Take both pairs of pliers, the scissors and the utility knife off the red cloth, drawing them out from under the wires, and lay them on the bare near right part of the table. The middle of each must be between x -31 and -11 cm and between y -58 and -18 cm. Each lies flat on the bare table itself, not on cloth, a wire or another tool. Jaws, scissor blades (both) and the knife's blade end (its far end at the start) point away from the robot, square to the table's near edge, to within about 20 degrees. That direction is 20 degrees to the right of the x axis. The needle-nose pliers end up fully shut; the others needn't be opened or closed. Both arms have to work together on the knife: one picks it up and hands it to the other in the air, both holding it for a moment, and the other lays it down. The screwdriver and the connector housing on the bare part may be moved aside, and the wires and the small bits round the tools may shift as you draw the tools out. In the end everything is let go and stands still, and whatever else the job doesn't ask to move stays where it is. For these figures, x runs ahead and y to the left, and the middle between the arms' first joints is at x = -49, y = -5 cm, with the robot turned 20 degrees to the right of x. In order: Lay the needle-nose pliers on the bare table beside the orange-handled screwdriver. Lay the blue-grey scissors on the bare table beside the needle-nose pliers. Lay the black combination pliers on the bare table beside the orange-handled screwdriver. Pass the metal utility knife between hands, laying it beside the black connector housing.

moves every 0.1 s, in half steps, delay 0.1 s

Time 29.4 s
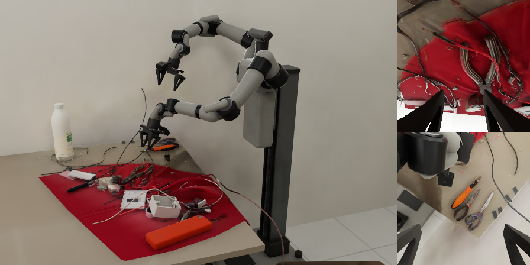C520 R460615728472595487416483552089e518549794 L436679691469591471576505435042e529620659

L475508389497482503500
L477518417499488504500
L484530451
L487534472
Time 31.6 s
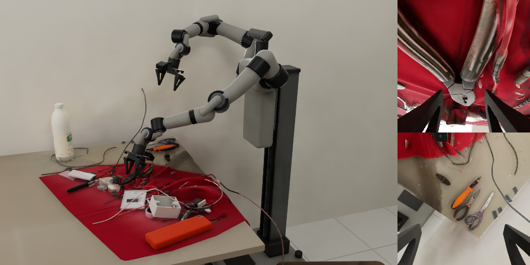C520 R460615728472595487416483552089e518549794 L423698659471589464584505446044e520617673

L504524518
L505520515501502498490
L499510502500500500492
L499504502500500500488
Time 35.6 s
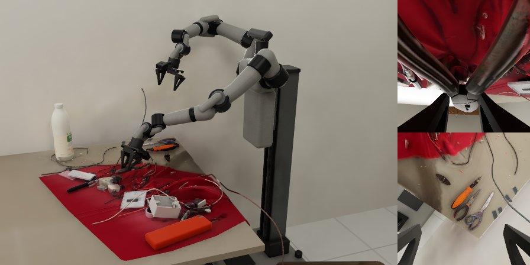C520 R460615728472595487416483552089e518549794 L419687653464578449583503445030e521614670

hold
hold
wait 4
L513498516503504497490
L524494532508508496490
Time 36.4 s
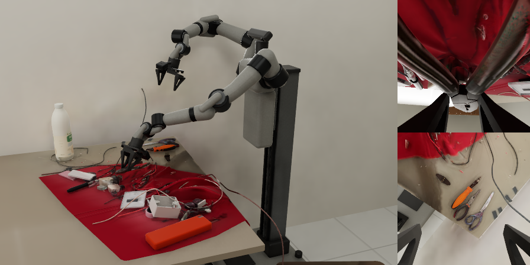C520 R460615728472595487416483552089e518549794 L419687654463579451583503444030e522614668

L551490553515512493490
L570490560521512489490
L580498578518518485490
L577504598518524485490
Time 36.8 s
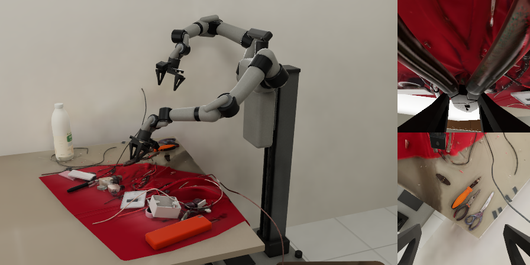C520 R460615728472595487416483552089e518549794 L428683669463586466576507435030e529616657

L567510620510538491490
L556510627499548497490e514520497
L550514631496548501490e504524512
L543514633497546501490
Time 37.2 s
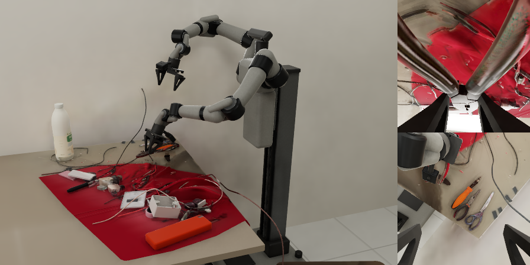C520 R460615728472595487416483552089e518549794 L440684694459589480555507417030e533617653

L538510640497546503490
L536504645499546504490
L531514620499538502490
L523526589499526502490
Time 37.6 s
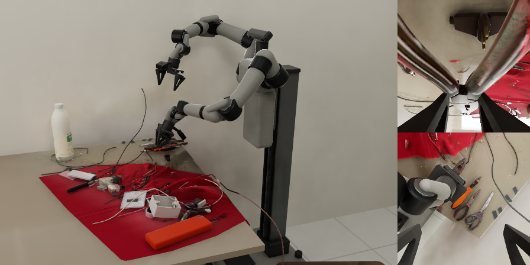C520 R460615728472595487416483552089e518549794 L448686721453588492526504404030e531620659

L513540545500512500490
L511548523
L509534510
L507514509
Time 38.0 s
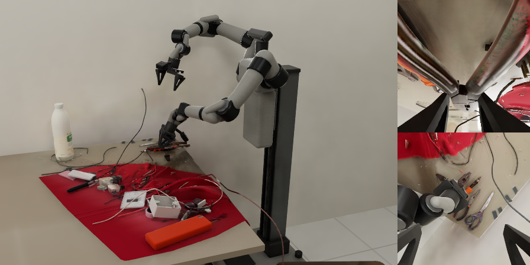C520 R460615728472595487416483552089e518549794 L450692729452588495518504402030e529622664

L503502510
L501500509
L502500507
L502500507
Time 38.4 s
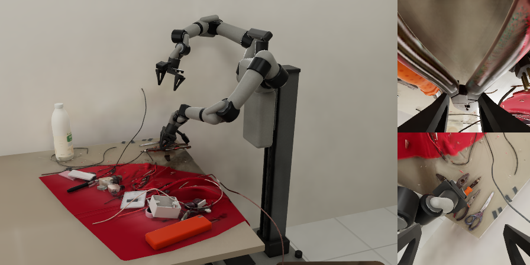C520 R460615728472595487416483552089e518549794 L451694729453588495517504402030e529623664

L502500505
L501500504
hold
hold
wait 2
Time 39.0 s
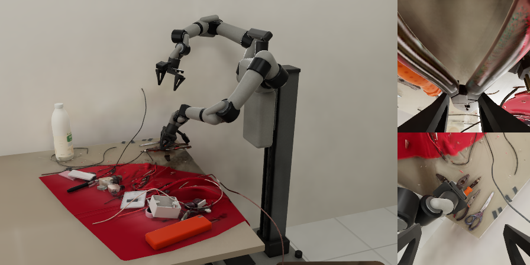C520 R460615728472595487416483552089e518549794 L451694730453588496517504402030e529624665

L496514501
L491528501
L496534501
L502532501
L504518501500500500514
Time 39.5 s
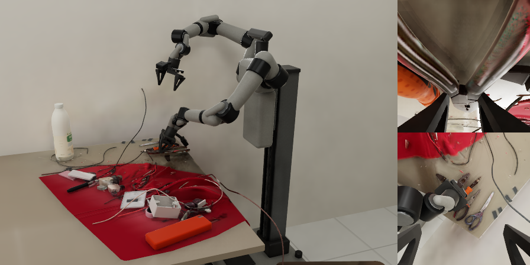C520 R460615728472595487416483552089e518549794 L450698730453588495518504402030e529625667

L501506503500500500510
L501502503500500500509
L504504499
L504506495
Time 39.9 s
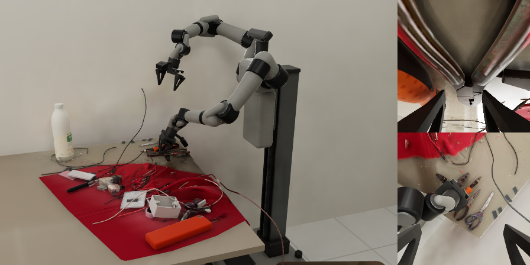C520 R460615728472595487416483552089e518549794 L449699731452588496518505402039e529626668

L505506493
L504506495
L504506495
L503504497
L503504497
L503504497
L503504497
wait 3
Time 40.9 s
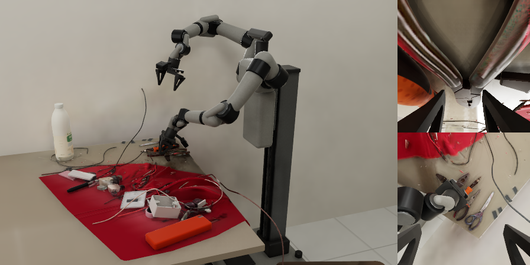C520 R460615728472595487416483552089e518549794 L450699730452588496518505402039e529626667

hold
L500478500
L499456502
L500436489501494498500
L503428475501488496500
L510444431506454483500
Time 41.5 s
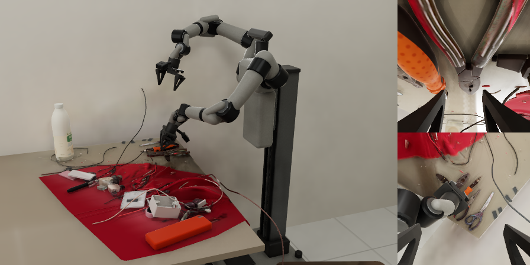C520 R460615728472595487416483552089e518549794 L451691730454589496520505402039e530624664

L522466399511422470500
L534482378515410469500
L545490378517410472500
L545494384514402480494
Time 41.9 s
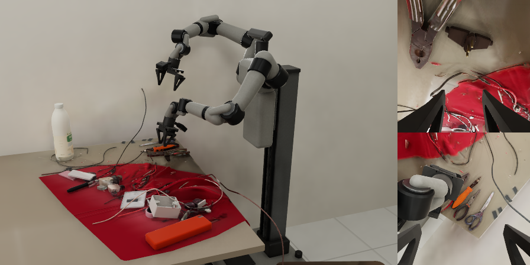C520 R460615728472595487416483552089e518549794 L456682711476596485567506426039e534624656

L537490394510396489494e525492467
L540490402511398493491e515474469
L539482393508398495494
L534480389507396494492
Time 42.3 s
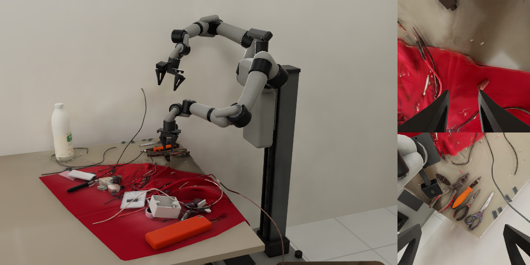C520 R460615728472595487416483552089e518549794 L463681692495599484599503484031e540624649

L534482391507398492494e496434475
L531484386510398497492
L531484379510398502495
L532492378517400500493
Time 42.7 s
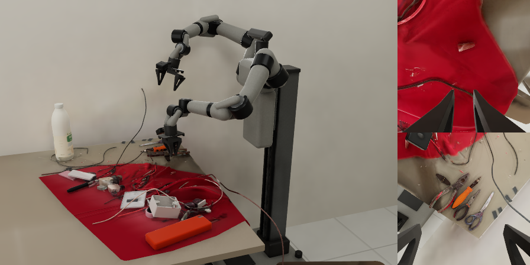C520 R460615728472595487416483552089e518549794 L471678667508599494577497563019e541612643

L524500428508438501495
L526502424503434503500e510436474
L530494417508410507500e524470468
L534480367513372511500e548478456
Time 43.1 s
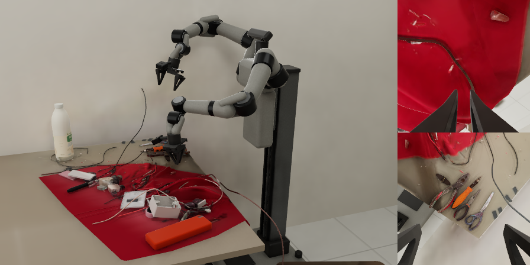C520 R460615728472595487416483552089e518549794 L476680652510599506545490589013e544608638

L543474335516348510494e555416454
L550474322522330510494e550380467
L538472326517336511500e539390480
L519466321507346509500e528408489
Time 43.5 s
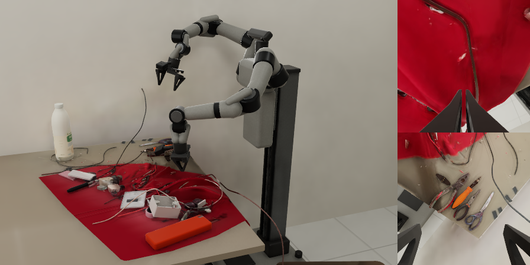C520 R460615728472595487416483552089e518549794 L482685643505598518509481598004e548602635

L502474343497380508500e513436498
L498500389494426504500e498470506
L497506463495480502500
L483504524
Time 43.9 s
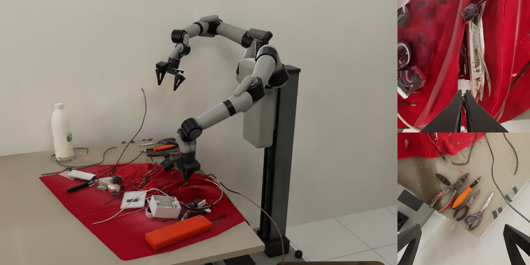C520 R460615728472595487416483552089e518549794 L486684619491598516451482586004e550593634

L485500522
L493500506
L495500502
L495500502
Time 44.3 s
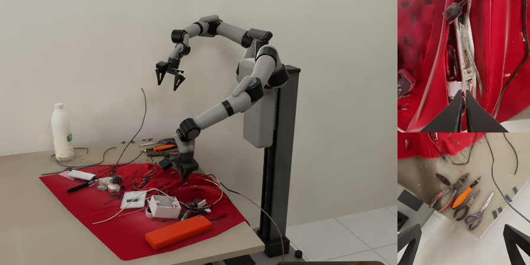C520 R460615728472595487416483552089e518549794 L484684622491598518453480586004e549593634

L497498503
L497498503
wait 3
L497518501500498500500
L494534504
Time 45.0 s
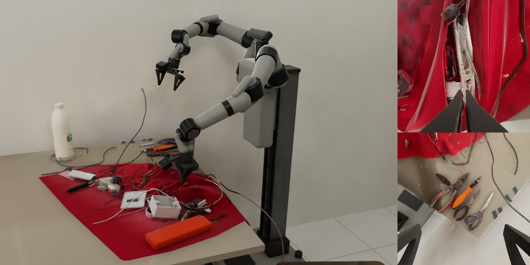C520 R460615728472595487416483552089e518549794 L483684622490598518453480586004e549594635

L494546511503498499500
L490548516e468516524
L488540515e467508526
L488532515
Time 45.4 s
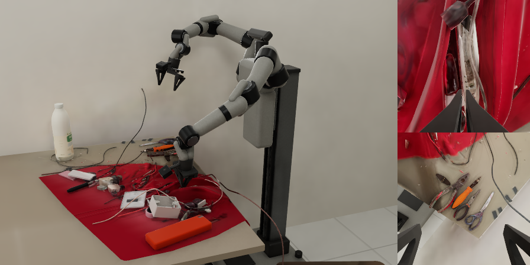C520 R460615728472595487416483552089e518549794 L483692623491598518451479584004e546597637

L480512514501500504523
L486504514499500502523
L493500508500500500512e490494511
L495500507e490494511
